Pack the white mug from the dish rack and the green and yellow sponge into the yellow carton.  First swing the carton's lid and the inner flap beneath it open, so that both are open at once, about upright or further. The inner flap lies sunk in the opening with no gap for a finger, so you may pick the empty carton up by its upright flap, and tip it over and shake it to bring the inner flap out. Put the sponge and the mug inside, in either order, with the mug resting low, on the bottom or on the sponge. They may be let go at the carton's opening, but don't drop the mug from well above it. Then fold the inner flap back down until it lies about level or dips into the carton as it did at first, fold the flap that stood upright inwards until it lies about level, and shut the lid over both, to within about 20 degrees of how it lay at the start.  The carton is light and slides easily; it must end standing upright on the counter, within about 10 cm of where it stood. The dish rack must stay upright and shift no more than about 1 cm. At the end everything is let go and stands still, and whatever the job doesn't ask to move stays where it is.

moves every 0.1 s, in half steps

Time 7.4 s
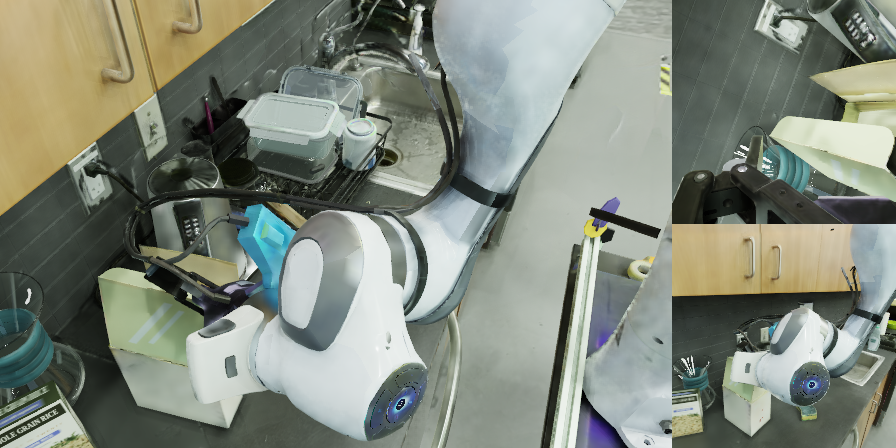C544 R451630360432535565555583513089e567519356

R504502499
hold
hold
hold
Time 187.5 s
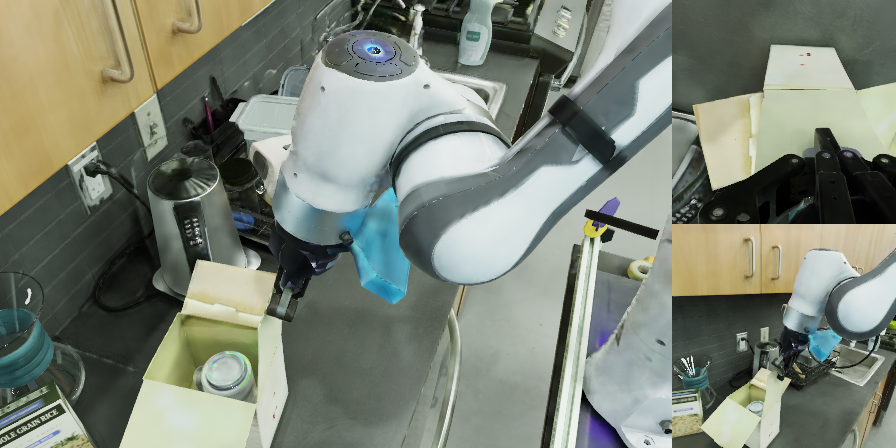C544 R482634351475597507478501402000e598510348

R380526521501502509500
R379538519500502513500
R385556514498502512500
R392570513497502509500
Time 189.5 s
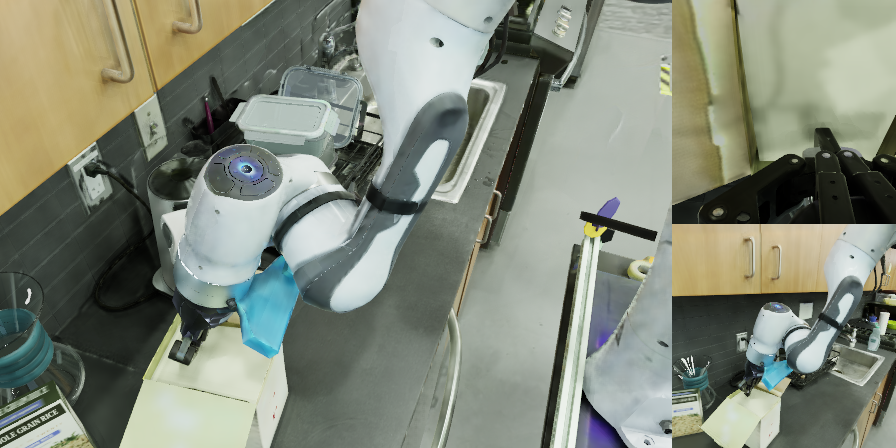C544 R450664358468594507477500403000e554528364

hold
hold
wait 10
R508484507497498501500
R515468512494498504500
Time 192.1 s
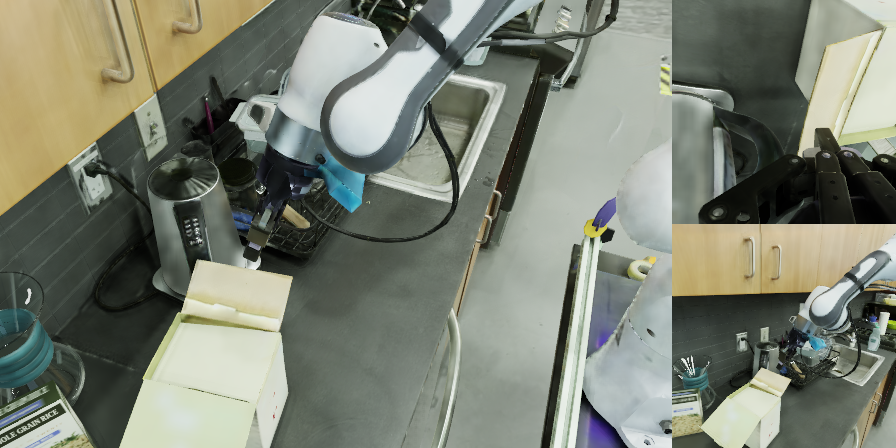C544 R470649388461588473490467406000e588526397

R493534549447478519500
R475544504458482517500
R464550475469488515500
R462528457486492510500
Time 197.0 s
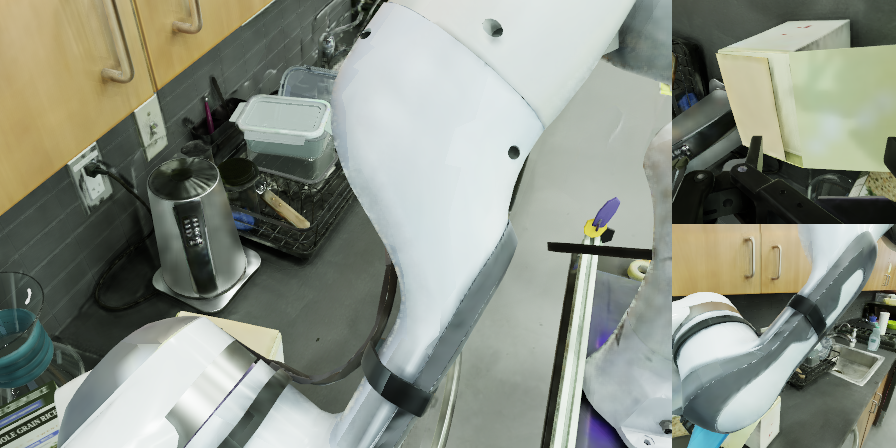C544 R461647323500576565466561428089e548535334

R477578426532516458500
R479596446528512457500
R478604460526510456500
R485610488522508461500
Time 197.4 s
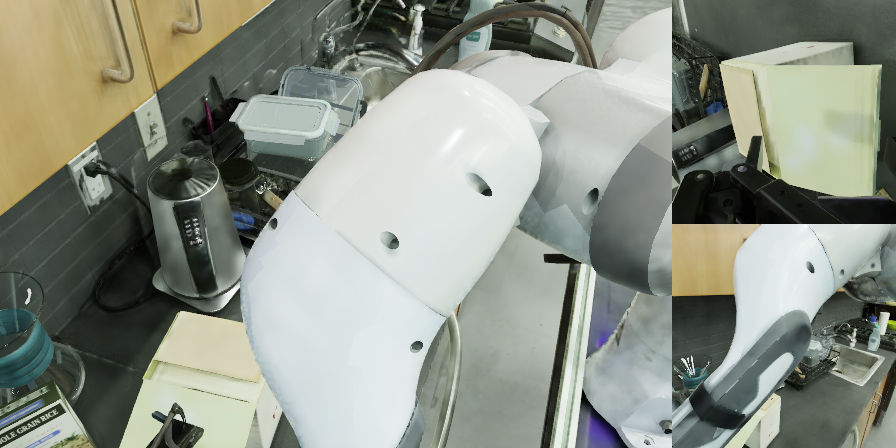C544 R460657316515561578473578444089e536557322

R490612511516506467500
R496594535509504475500
R501570551505502480500
R503536556499500485500
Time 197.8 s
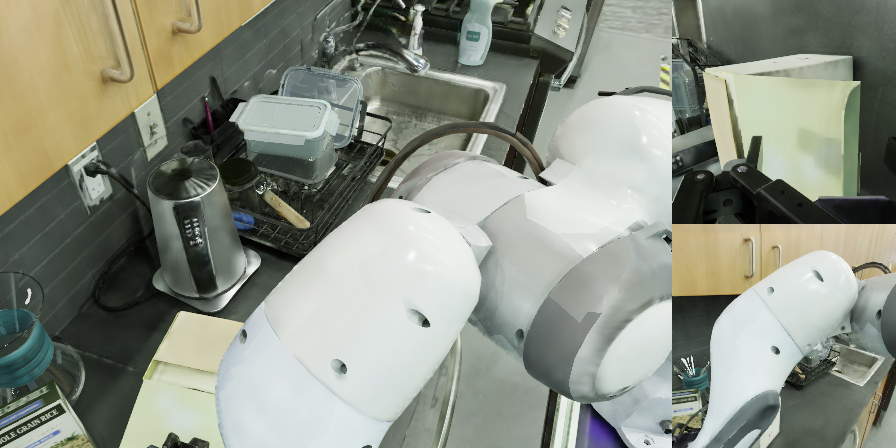C544 R460670321523552582478585452089e532573318

R508514556496498488500
R507498541493498491500
R511492529493496491500
R511478510492494493500
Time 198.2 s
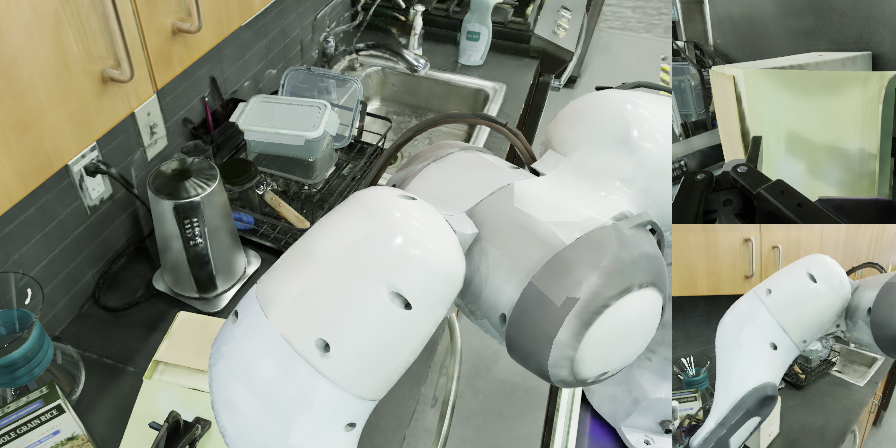C544 R459669327525551582478586454089e531573320

R509466499490494492500
R511450493487492493500
R511436493484494497500
R516420502478494503500
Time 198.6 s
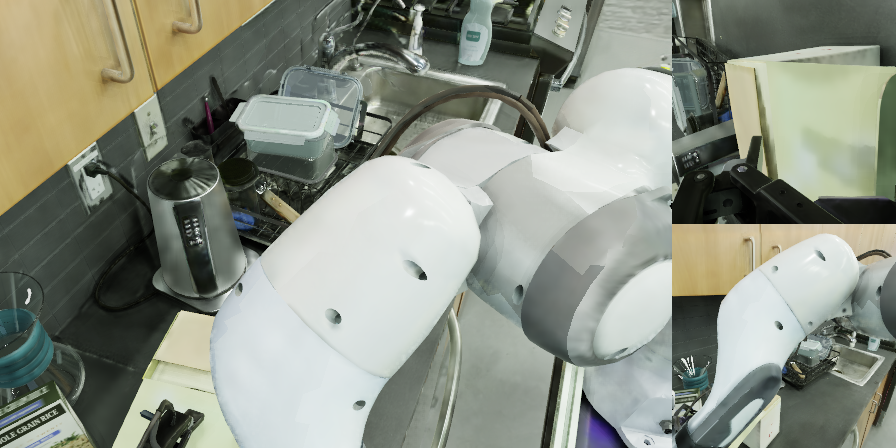C544 R458661326523553582477584452089e532566321

R521412512471494509500
R530410530462492516500
R540412544458490523500
R553424561456490529500
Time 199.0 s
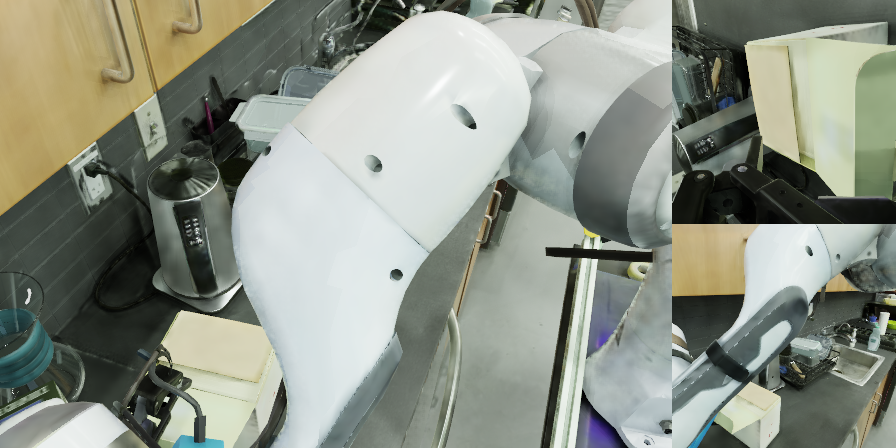C544 R455647329514566574470574440089e539548330

R564434571455488533500
R573452583455486533500
R577466589455484533500
R577484593453482530500
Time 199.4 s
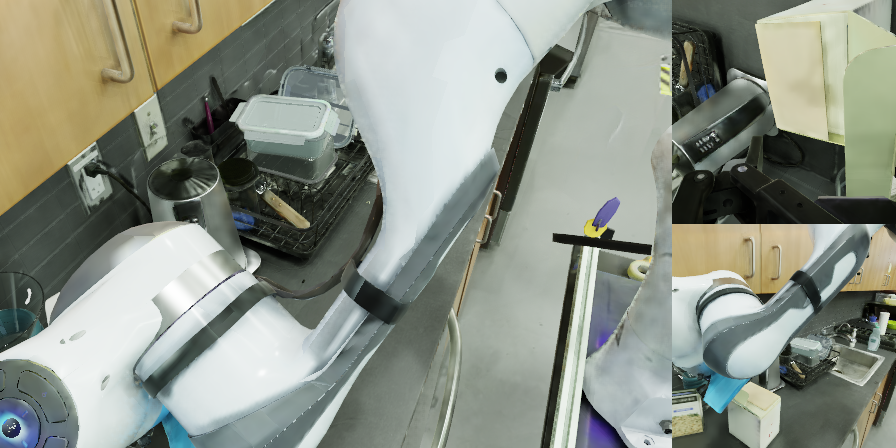C544 R457638341496580560462554425089e555527344

R577496595451480530500
R571512593453476526500
R567520592452474523500
R560534587453474519500
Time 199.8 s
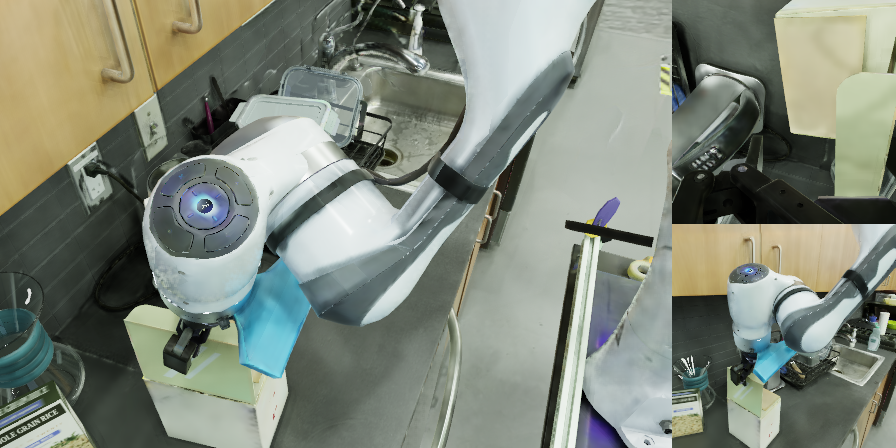C544 R462640356479590539463530412089e571517353

R554544583454474516500
R546554569458476511500
R536560559463480508500
R527560543472484507500
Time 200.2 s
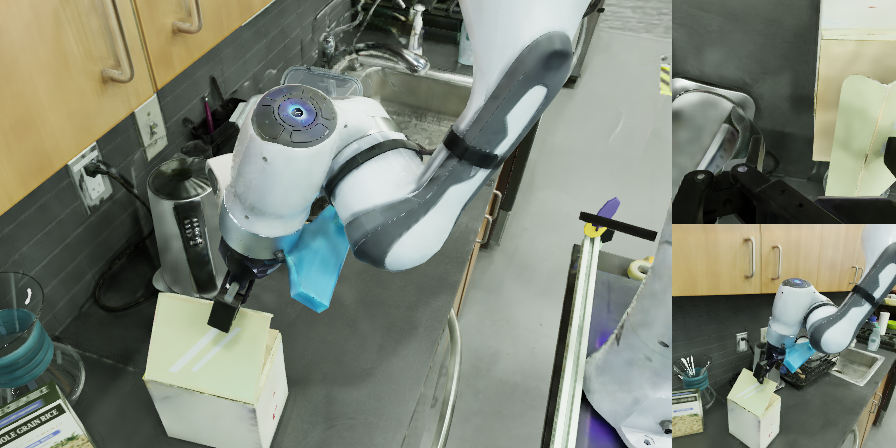C544 R467648369472594518471510405089e574516359

R518560532476486507500
R510550519483488507500
R506538513485490505500
R501522503490492505500
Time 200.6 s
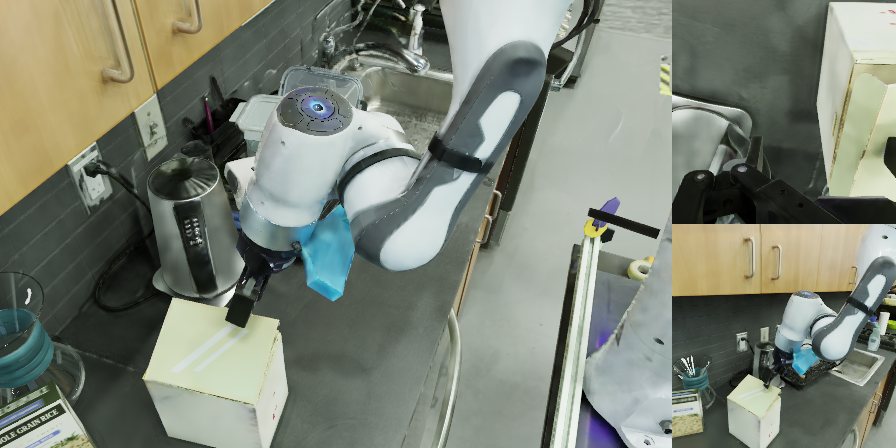C544 R469656373471595510475503403089e571518363

R501508498494494506500
R499500496496496505500
R499496496496496505500
R501496496496496505500
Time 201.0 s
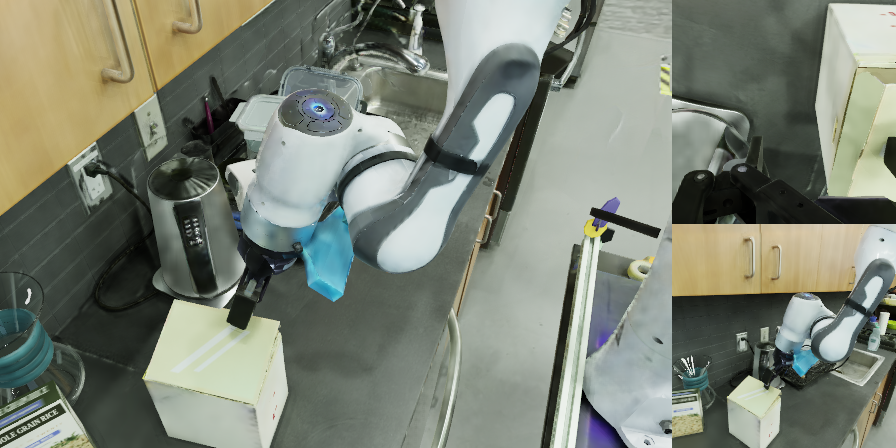C544 R469657373471595509475501403089e570518364

R501496496496496505500
hold
R504500499
R504498499
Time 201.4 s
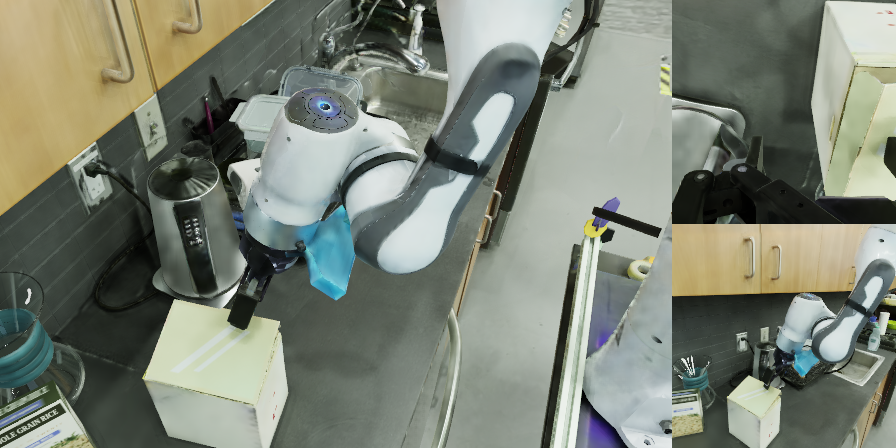C544 R469657372469595507477500403089e570518365

hold
hold
hold
hold
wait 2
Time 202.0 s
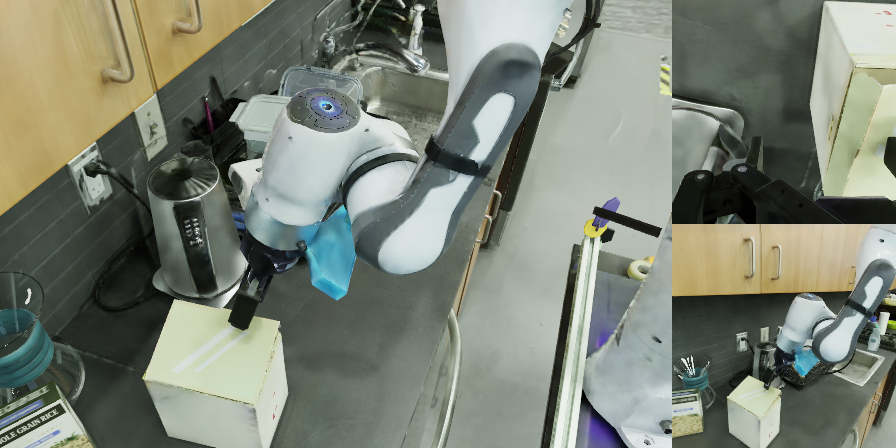C544 R469657372469595507477499403089e570518365

hold
hold
hold
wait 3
R502486501
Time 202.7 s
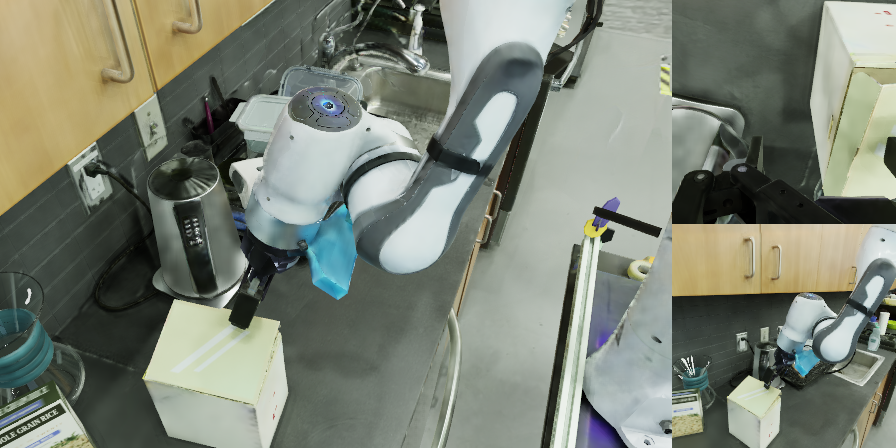C544 R469656372469595507477499403089e571518364

R507472498
R522440499
R540414499
R571396508504500495500
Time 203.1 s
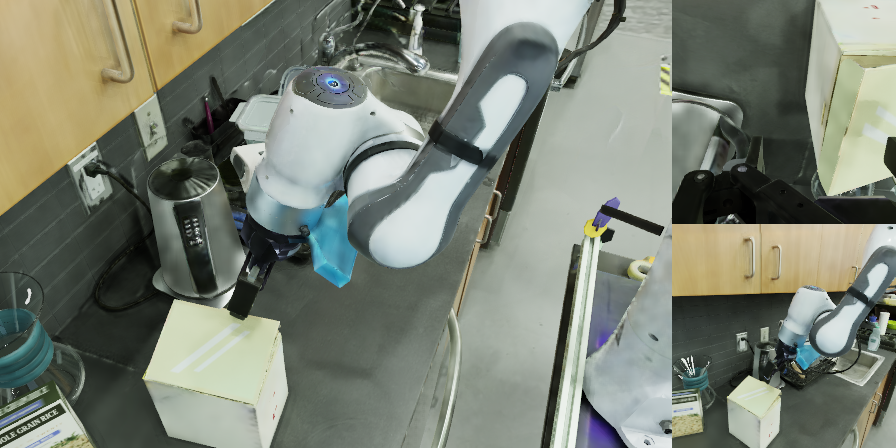C544 R470649372468595505476497403089e578515361

R596390517505500491500
R615396522505498491500
R621404524505498491500
R602424517503498492500
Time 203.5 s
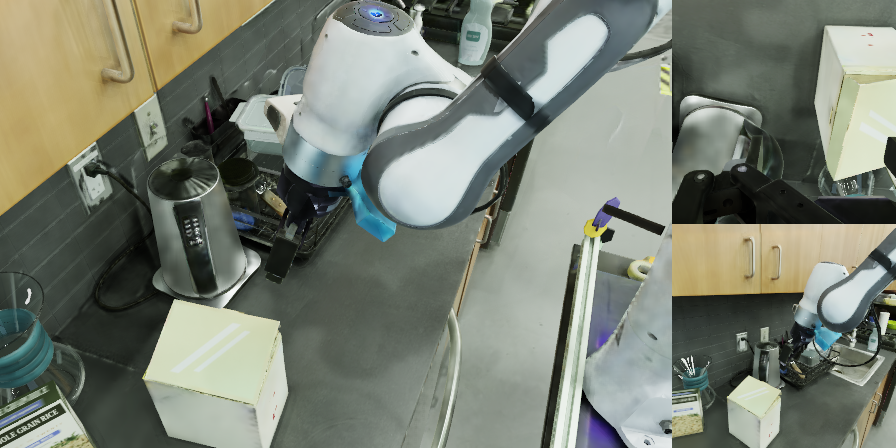C544 R484635375472596506476499403089e597510350

R581442512502498494500
R550464503
R526480499
R510492495
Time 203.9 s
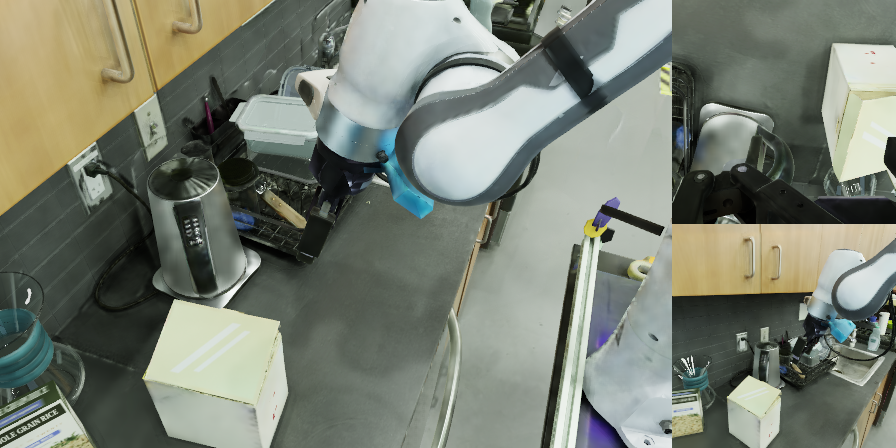C544 R493629377473596508476501403089e609510344

R502496494
R498498495
R498496495
R495496496
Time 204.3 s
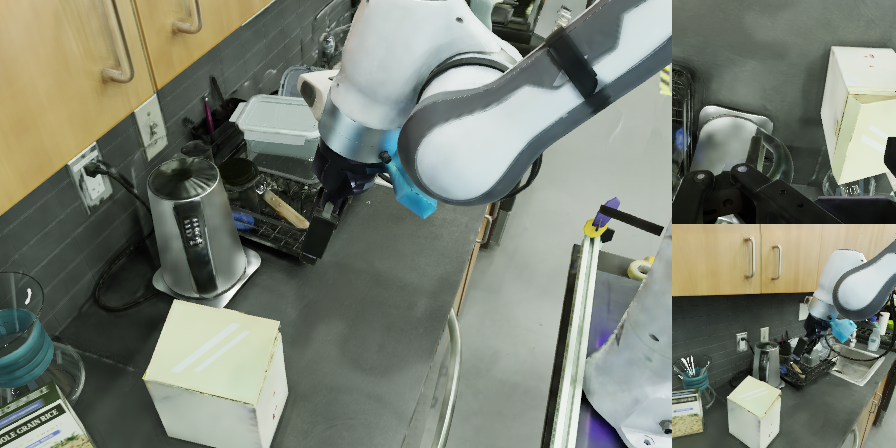C544 R493630377473596507476501403089e609510344

R495496496
R494494498
R494494500
R496496501
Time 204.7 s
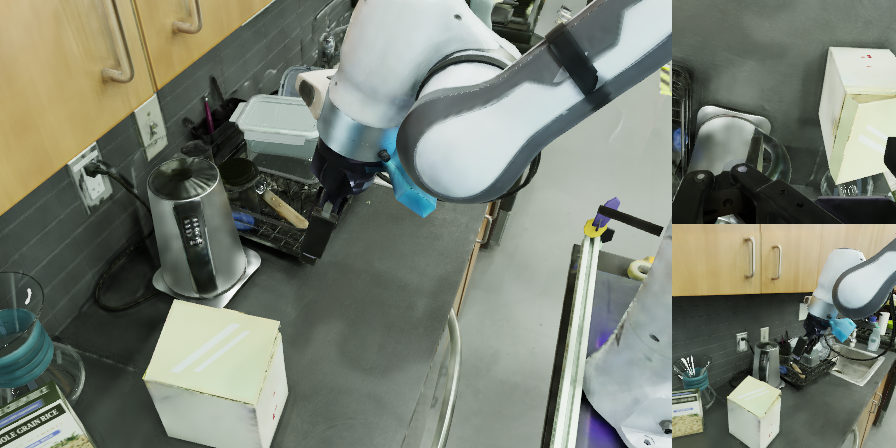C544 R493629376473596507477500403089e609510345

R496498501
hold
hold
hold
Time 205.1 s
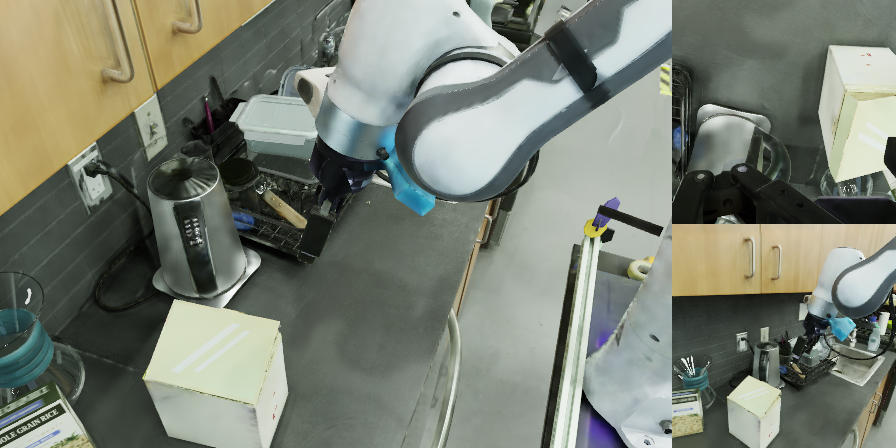C544 R493629376473596507477500403089e609510345

hold
hold
hold
hold
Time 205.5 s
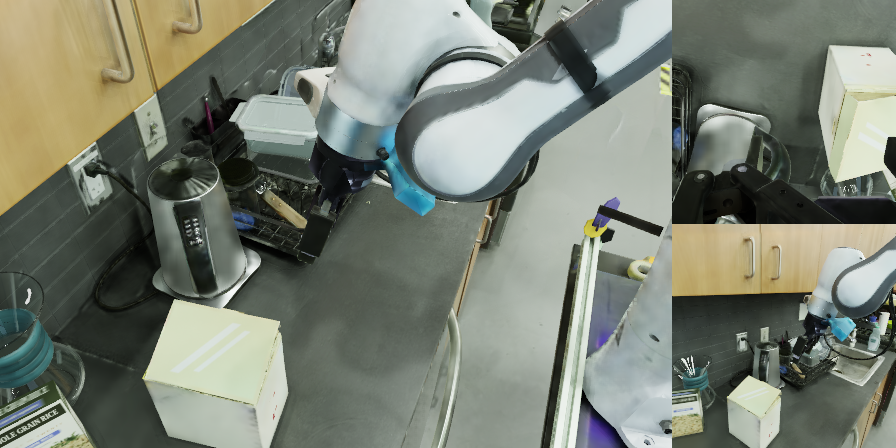C544 R493629376473596507477500403089e609510345

hold
hold
hold
hold
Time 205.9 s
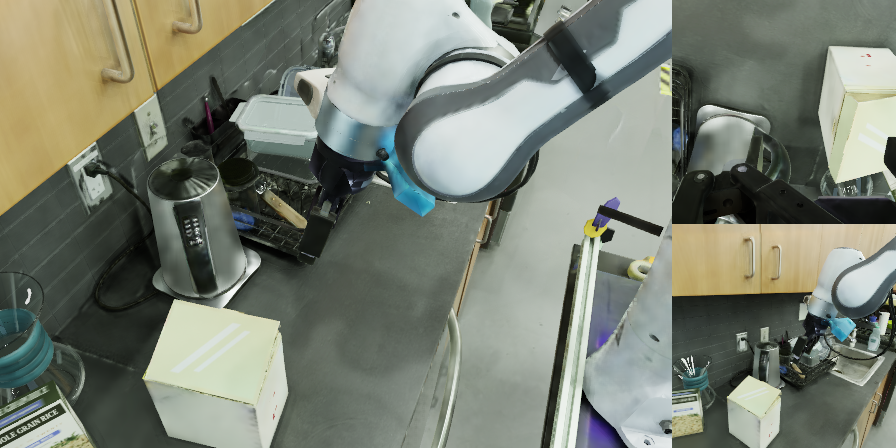C544 R493629376474596507477500403089e609510345

done
